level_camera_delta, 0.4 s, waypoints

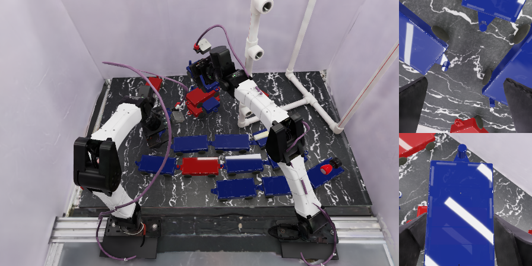R -24 712 735, -52 41 75, 79 -10 60, 72. L -216 828 515, 24 95 19, 33 11 -94, 92. Camera 939, -4 84 53, 100 5 0

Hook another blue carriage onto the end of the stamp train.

R495479473500493500486 L495475604508421480501
